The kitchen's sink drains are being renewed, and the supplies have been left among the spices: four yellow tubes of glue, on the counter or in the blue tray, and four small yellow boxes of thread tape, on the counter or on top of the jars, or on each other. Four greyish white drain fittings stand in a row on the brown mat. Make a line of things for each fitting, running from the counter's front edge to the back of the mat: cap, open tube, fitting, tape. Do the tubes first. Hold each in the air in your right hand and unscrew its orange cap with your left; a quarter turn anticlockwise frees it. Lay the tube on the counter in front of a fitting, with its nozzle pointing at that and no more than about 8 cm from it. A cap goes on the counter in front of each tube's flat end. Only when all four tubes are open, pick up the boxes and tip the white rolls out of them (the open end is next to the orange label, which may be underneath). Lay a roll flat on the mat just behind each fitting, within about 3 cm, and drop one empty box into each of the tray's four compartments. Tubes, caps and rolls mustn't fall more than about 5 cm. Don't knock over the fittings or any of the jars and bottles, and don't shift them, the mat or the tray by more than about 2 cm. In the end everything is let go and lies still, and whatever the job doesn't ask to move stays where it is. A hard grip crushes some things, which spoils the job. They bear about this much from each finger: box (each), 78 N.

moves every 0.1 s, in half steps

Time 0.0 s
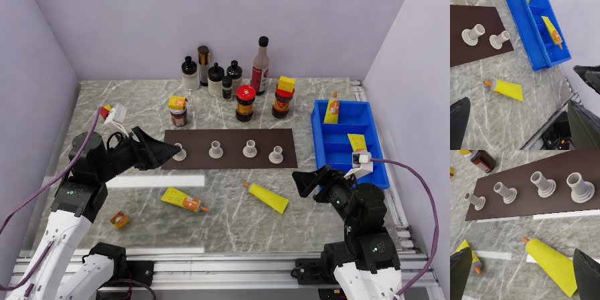C558 R556683349465522591581556517083 L467663357570518569557428461083

R478514481500484488500 L474534507506506529493
R456528464499466477500 L447570517510510557493
R434534440503444463500 L411590535516510585488
R428534427506434454500 L390584546518510600492
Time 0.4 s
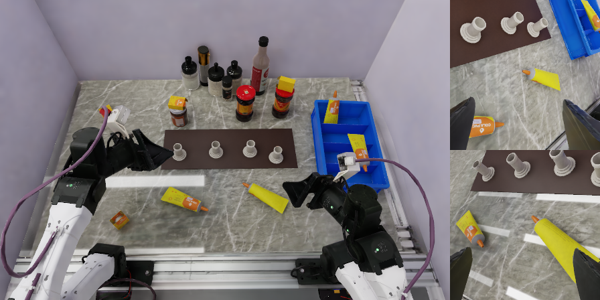C558 R547686343449527582580549533083 L458674361563535569573443462073

R434520426510430444500 L375558553522512607488
R438502428513428438500 L364542558524512610492
R440470453516432431500 L352526562525508614488
R439448475519436429500 L347514565524508617492
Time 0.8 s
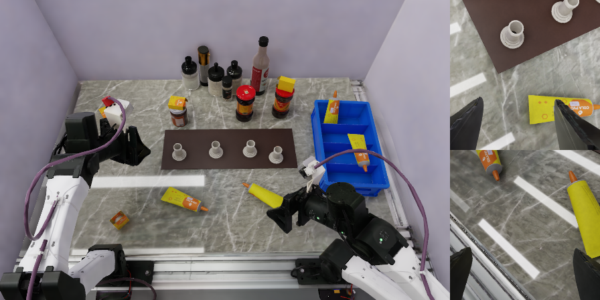C558 R534689330430545555569526567083 L439683371543557570589486457059

R427444508519448433500 L346494567521506617487
R418448528517456437500 L342476569521504617492
R405482544511468450500 L379468555517502586494
R393510548506478461500 L417466538513502558500
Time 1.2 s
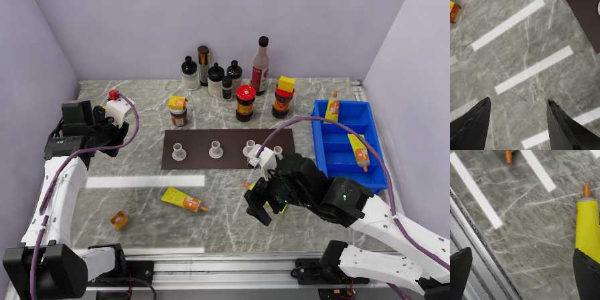C558 R518686333437568537555505583083 L421684380516566573584530455049

R393550544497484462493 L454468524509500532500
R389558542493488467493 L471468518509500518500
R386558544488488463490 L480468513509500511500
R386562544483490459495 L483472511507500507500
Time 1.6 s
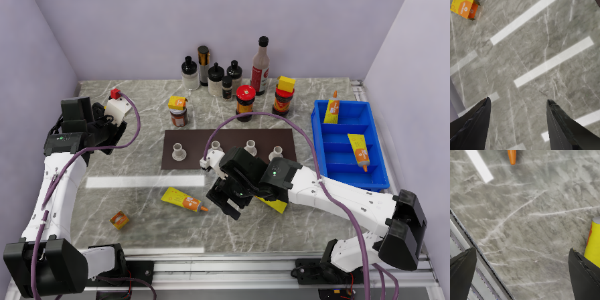C558 R502701339454585524549501587074 L418683381511567573581537454049

R391552538479490452492 L488472510509500506500
R404550528474488443495 L488472510508498505500
R423530520474488443494 L489474509508498505500
R440516514474490443500 L489474509508498505500
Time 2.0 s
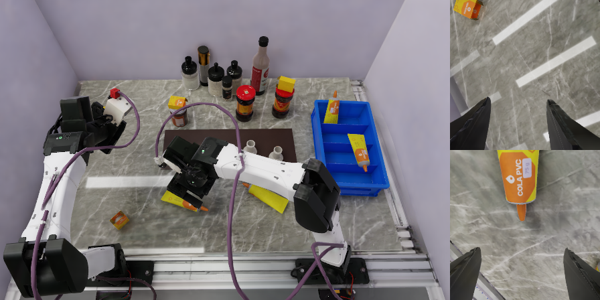C558 R480712346475596511545502589067 L417682382510566574580539454049

R447506514484492463500 L491476508507500503500
R449500516494494483500 L493484504
R483494503498496489500 L497492502
R502482496500496493500
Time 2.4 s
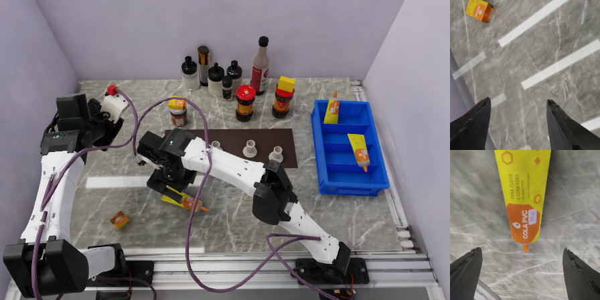C558 R470715350483598506543502590066 L416680383509565576580541456049

R515478493501496494500
R514478496
R511480498
R510480496
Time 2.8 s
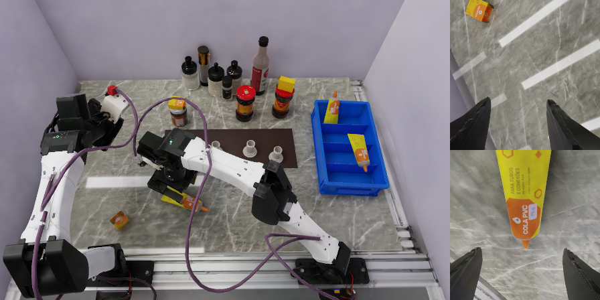C558 R471715349485599505543502590066 L416680383509565576580541456049

R508480497
R504480500
R501482502
R499484503
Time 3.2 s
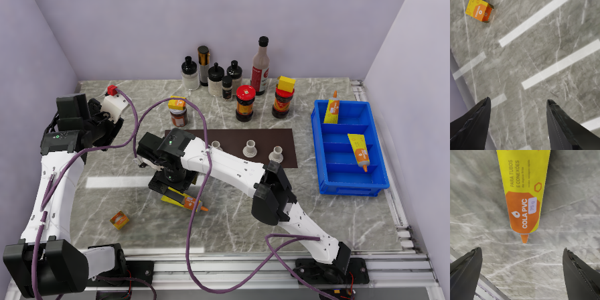C558 R472714349486599506541501591066 L416680383509565576580541456049

R499484503
R498486501
R498488501
R498488501
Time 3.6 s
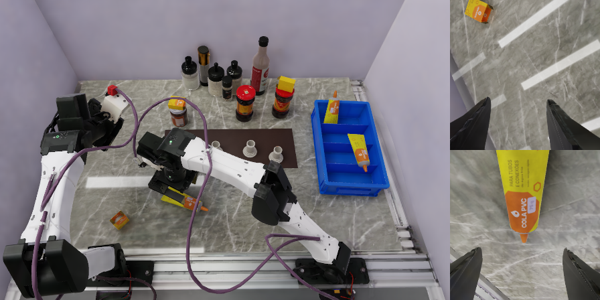C558 R472714349486599506541500591066 L416680383509565576580541456049

R498490501
R498492501
R498496501
hold
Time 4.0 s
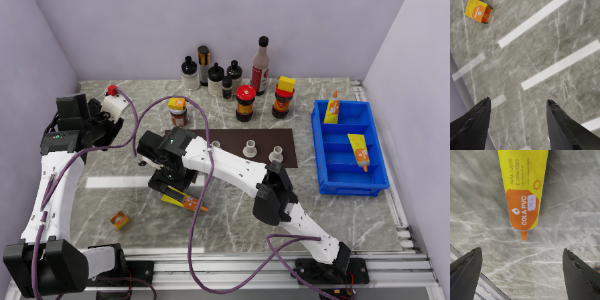C558 R472712349485599507541500591066 L416680383509565576580541455049

hold
hold
R485528507502500506500
R471552514505500511500
R472584513505500511500
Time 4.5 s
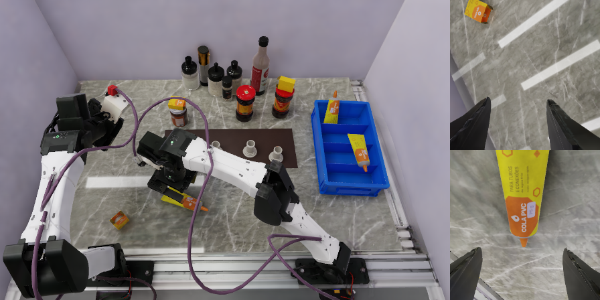C558 R470715350483598508541500591066 L416680383509565576580541455049

R476606510503500508500
R494614502498500501500
R508612495495500496500
R509582492
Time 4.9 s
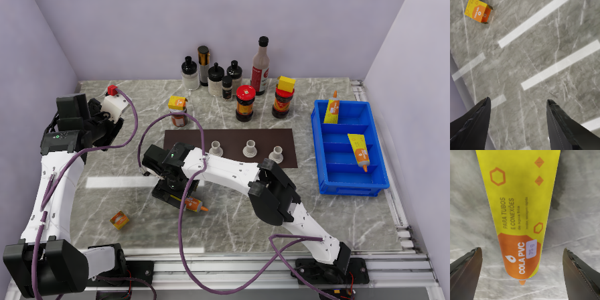C558 R471730349485599507542500591066 L416680383509565576580541455049

R503554493
R496530498
R498526497
R503526493
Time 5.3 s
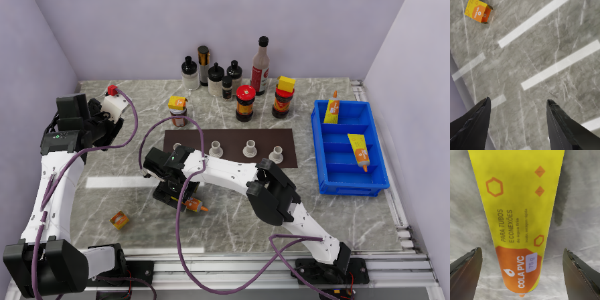C558 R471732350483598508542500591066 L416680383509565576580541455049

R506528494
R507526493
R506522494
R504516495
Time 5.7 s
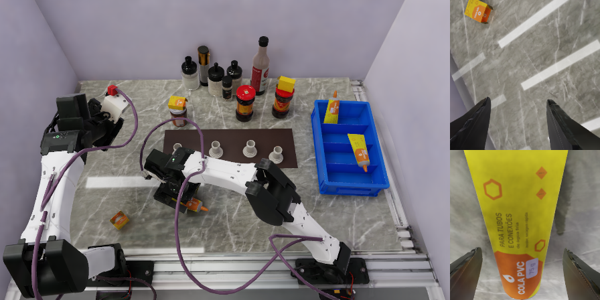C558 R471733349484598507541500591066 L416680383509565576580541455049

R502512496
R503512498
R503510498
R502510499
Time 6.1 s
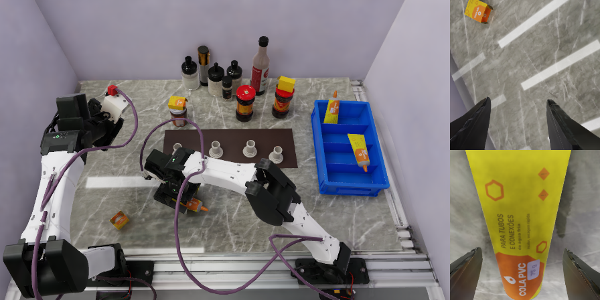C558 R471734349484598507541501591066 L416680383509565576580541455049

R503508501
R503508501
R503508501
R503504501
hold
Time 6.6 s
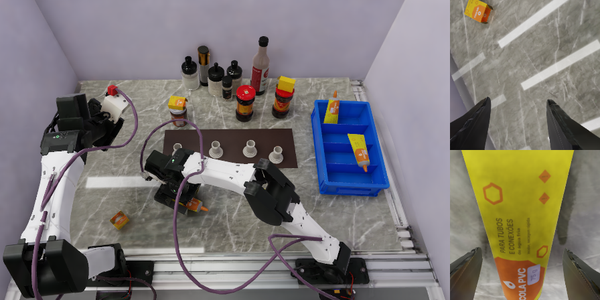C558 R471735349485599506541501591066 L416680383509565576580541455049

hold
hold
R500498500502500499460
R500498500502500499460
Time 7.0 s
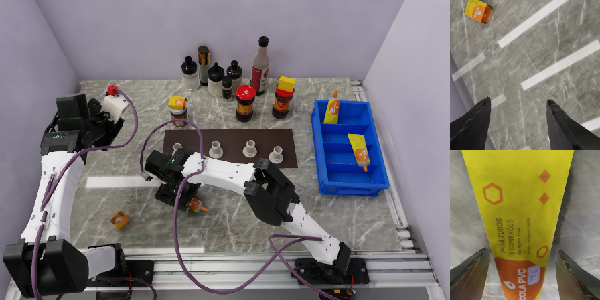C558 R471735349485599506541501591048 L416680383509565576580541455049

R500498500500500500460
R500498500500500500460
R500498500500500500460
R500498500500500500460
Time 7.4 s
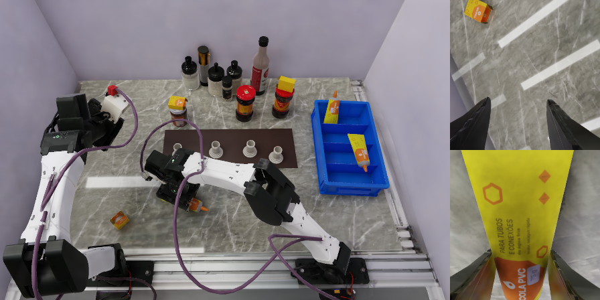C558 R471735349485599506541501591041 L416680383509565576580541455049

R506486498501500497490
R511474495500500496490
R513452494498500494490
R512430493
R506418501499510503490
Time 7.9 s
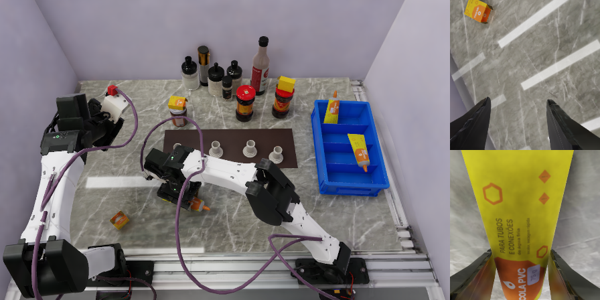C558 R473731348488599505541501591041 L416680383509565576580541455049

R507420507497522507490
R512430523494550513490
R517436539492576521490
R531442554489596524490
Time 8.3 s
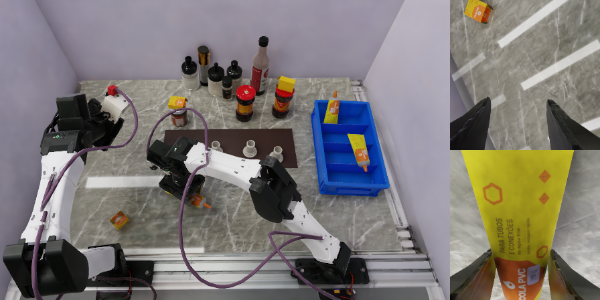C558 R476728351489599503559504581041 L416680383509565576580541455049

R542440556488604526490
R542436556487608527490 L534504505511516507500
R542438552487610527490 L566506508525534513500
R542438552485610528490 L608516498533552519500
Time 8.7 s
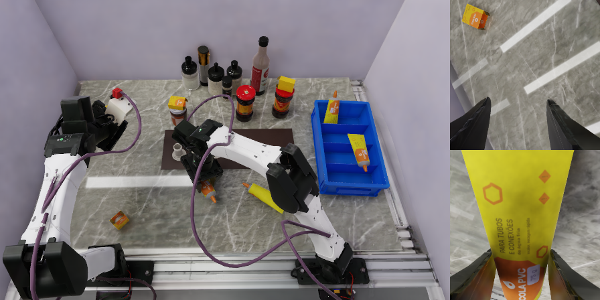C558 R486724360485599503590512541041 L421682382513563576575544451049

R544440550484612527490 L637518489540566522500
R545434552484612527490 L654506486544574522500
R546430554485612526490 L659500485547576522500
R549426552484612524490 L664494482547578522500
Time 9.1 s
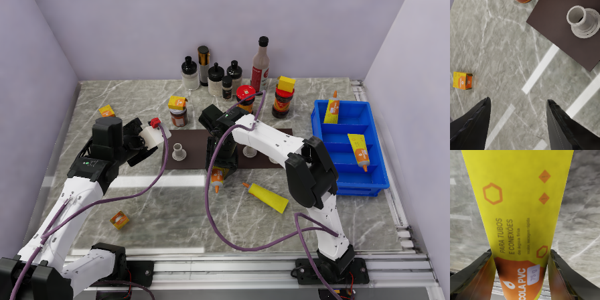C558 R495721367482598503598518495041 L441687379533555576553556436049

R552422552483612525490 L665492476546580521500
R552418552483612525490 L664482472546580521500
R557418549480612524490 L665476469545582519500
R559412545479610523490 L663472470542578518500
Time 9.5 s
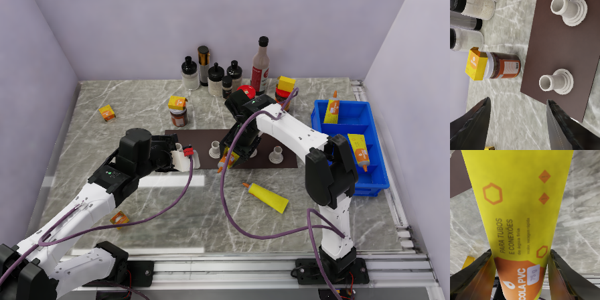C558 R506712377476597507576523439041 L470686373561547564514573433049

R562408539476610522490 L660476472540574518500
R549420528483584518490 L643476495534554509500
R536430520491556515490 L630464519532536499500
R518444510499532513490 L601470526523522495500
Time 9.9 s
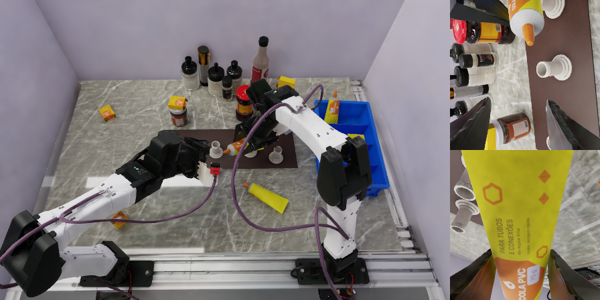C558 R514706382475596508546519414041 L491689371573548548490578439049

R507448507505518511490 L576484519514514496500
R502448506506512510490 L544482510511508495500
R500450504508508509490 L525476506510504494500
R499452503508506509490 L515470505512502493500
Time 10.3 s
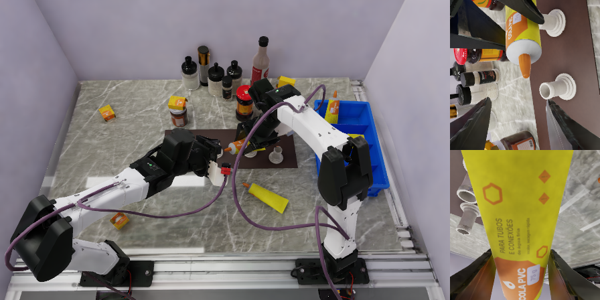C558 R515706383475596508543518411041 L497691372575548546487579440049

R499452506510506508490 L514470503510502494500
R499452506511506510490 L514472503510502494500
R499452506511506510490 L512474504510502494500
R499454506510504508490 L511476503508502495500
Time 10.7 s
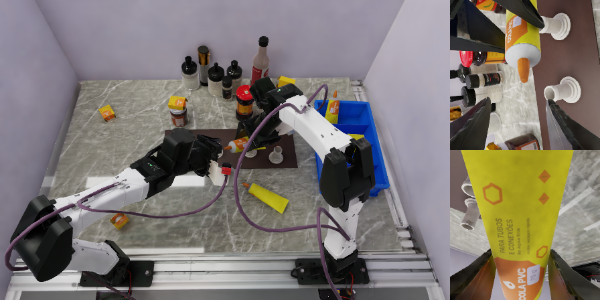C558 R515702383473596510541521411041 L498689372576545546488580442049

R499468506506504506490 L507482503508500497500
R498488504 L504488502
R500506500 L500494500
R501512497 L497498502
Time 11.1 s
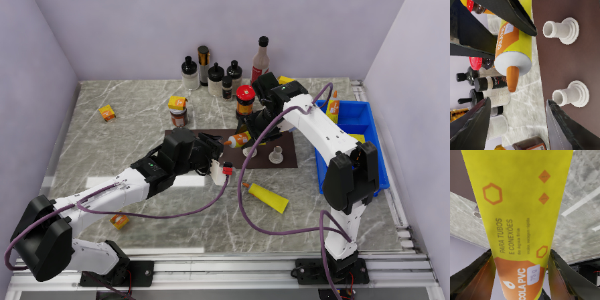C558 R515698384471595514539525411041 L499687373577543547488582444049

R501512497 L496500500
R501512497
R501512497
R501512497
R501510497
R502510499
R502510499
R502510499
R502510499
R500510500
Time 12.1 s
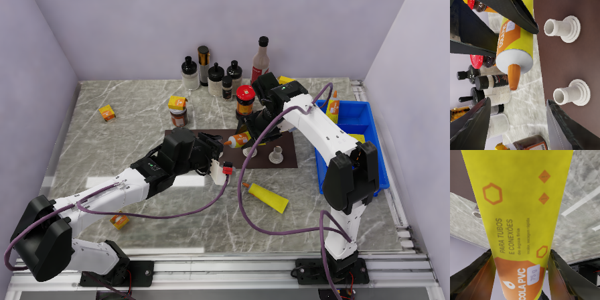C558 R515698384471595514539525411041 L499687373577543548489582444049

R500510500
R502510499
R502506499 L500504500
L500504500
